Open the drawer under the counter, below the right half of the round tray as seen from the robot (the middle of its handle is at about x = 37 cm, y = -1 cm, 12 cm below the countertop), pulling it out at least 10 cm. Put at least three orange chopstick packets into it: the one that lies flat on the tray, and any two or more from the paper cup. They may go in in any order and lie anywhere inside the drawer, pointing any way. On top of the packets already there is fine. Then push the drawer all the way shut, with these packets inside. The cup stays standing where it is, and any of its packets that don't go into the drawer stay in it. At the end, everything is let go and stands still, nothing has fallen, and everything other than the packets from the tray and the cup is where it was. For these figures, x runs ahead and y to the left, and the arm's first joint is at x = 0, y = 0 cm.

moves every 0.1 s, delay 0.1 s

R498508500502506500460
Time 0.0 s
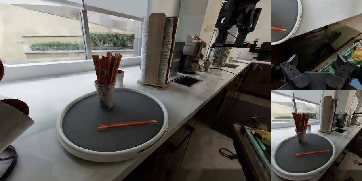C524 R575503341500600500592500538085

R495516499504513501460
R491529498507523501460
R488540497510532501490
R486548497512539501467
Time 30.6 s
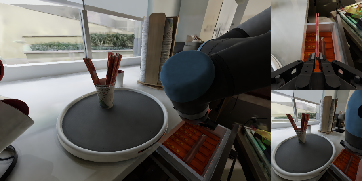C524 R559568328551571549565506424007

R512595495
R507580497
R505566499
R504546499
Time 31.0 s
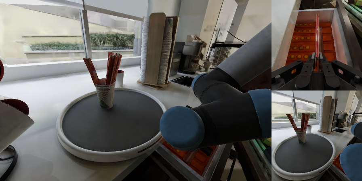C524 R562592327552569550566506425007

R503529500
R503517500
R503509500
R503505500
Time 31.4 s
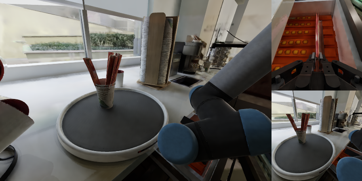C524 R562598327552569551566506425007

R503503499
R503502499
R502502500
hold
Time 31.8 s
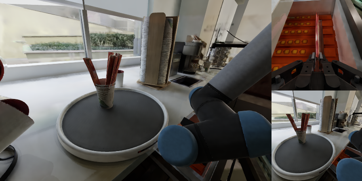C524 R563599327552569551566505425007

hold
hold
hold
R499499500500500501517
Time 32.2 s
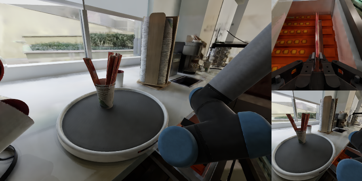C524 R563599327552569550566505425007

R499498499500500501517
R496482496500500501517
R493465493500501501517
R501449477498500505509
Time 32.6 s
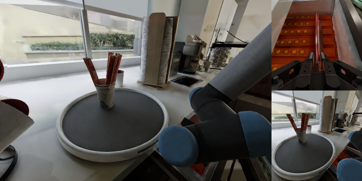C524 R563598327552569550566505425024

R510438461497500510500
R528443444496499516500
R544452430496498522500
R557472427498497524500
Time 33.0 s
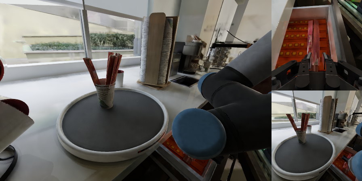C524 R566584317546575549565509425024

R565489428500497526500
R560501440501497523500
R552507452502497519500
R537507468502498513500
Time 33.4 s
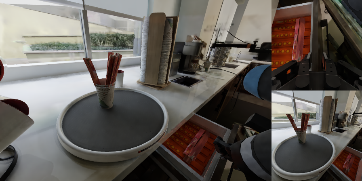C524 R579581302530581549564521426024

R523505481501499508500
R512503490501500505500
R506501495
R502500497
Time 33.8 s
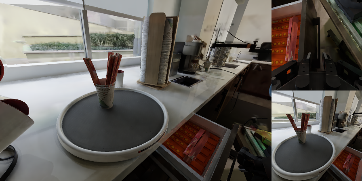C524 R586583296523583551563527427024

hold
hold
hold
hold
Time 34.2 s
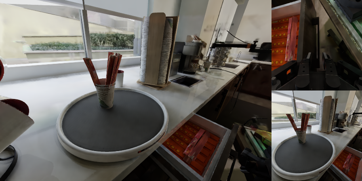C524 R587583296522583551563528427024

hold
hold
R503512502500499501476
R507524503501499503476
R512542505502499505476
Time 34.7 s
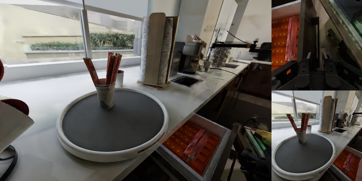C524 R587584296521583551563528427024

R515556507503498506490
R514564508504499506488
R513567509504499506500
R508559510504499505500
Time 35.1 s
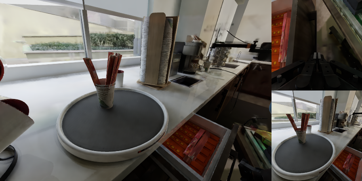C524 R589597297516583553562533429001

R504549510503500503500
R501533510503500502499
R498521509
R496511509
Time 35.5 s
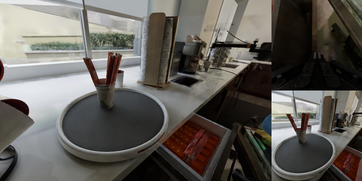C524 R590608299514582555561537430001

R495506509
R494503510
R492502511
R489501514
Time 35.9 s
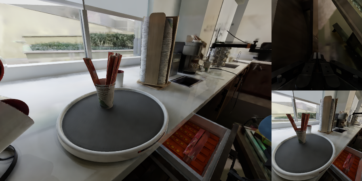C524 R589610301514582556561538430001

R486501517
R482500522501500501499
R478500526501499502499
R472500533502499503499
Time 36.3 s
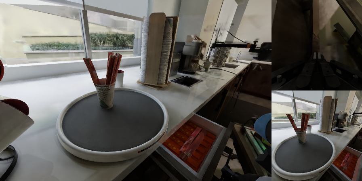C524 R586610305513582556561538430001

R468500538502499503499
R462500545503499504499
R457500550503500504499
R455500553503500504499
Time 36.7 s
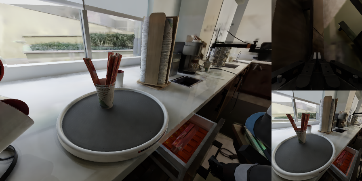C524 R578610314510581557560541431001

R454500554503500505499
R457500551503500504499
R460500547503499504499
R467500540503499503499
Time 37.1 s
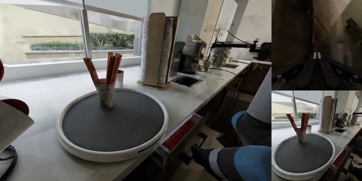C524 R567610326508580559559544432001

R473500533502500503499
R479500525
R484500519
R489500514
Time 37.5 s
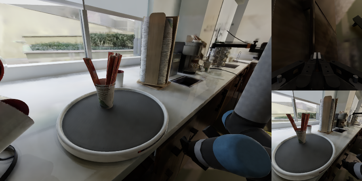C524 R561610333506580560558546433001

R492500510
R495500507
R496501505
R498501504
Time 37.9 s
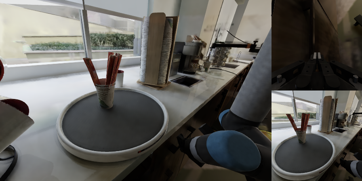C524 R560610335505580560558547433001

R498501503
R501498500
R504496497
R510487489
R516479482
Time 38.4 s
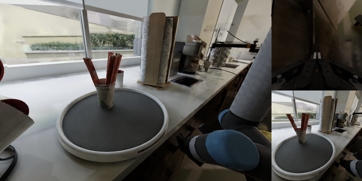C524 R560609335505580560558547433001

R518474480
R518473480
R514479485
R510486490
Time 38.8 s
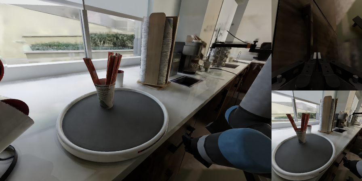C524 R564603330505580560558547433001

R506492494
R504496497
R503498498
R502499499
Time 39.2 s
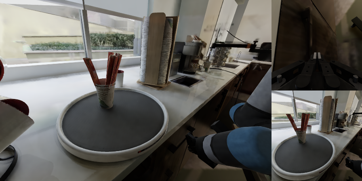C524 R565601329505580560558547433001

hold
hold
hold
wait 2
R501489497498499498540
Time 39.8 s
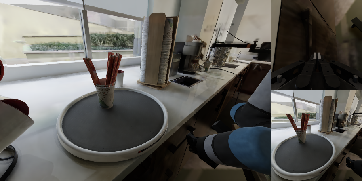C524 R565601329505580560558547433001

R503477494496499497540
R506458488492499495540
R509442484489499493540
R510435482487499492540
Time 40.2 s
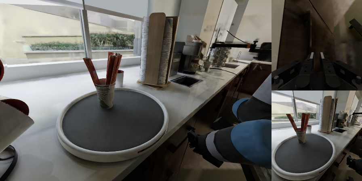C524 R566595327508582557560542432028

R511433482487499492540
R509442484489499493540
R508451487491499495540
R505466492494500497534
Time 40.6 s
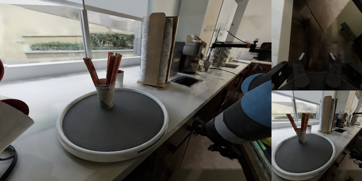C524 R569580323513586549563531429064

R502479495496500498521
R500488498498500499507
R499494499
R498497500
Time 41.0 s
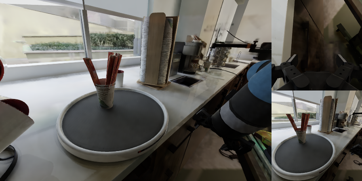C524 R570575321514588546563528428085

R498498501
R498499501
hold
hold
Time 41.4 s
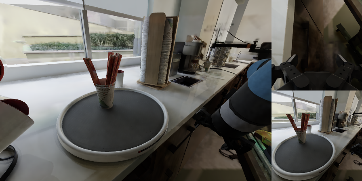C524 R570575321514588546564527428085

hold
hold
hold
hold
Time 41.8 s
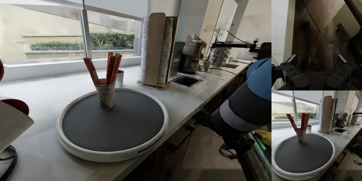C524 R569575322514588546563528428085

hold
hold
hold
hold
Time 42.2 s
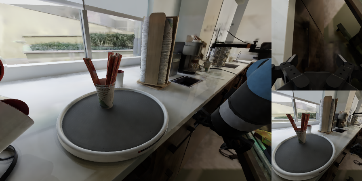C524 R569575322514588546563528428085

hold
hold
hold
hold
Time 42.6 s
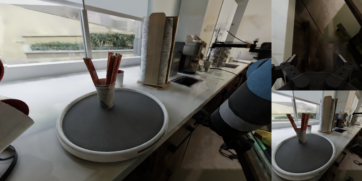C524 R569575322514588546563528428085

done
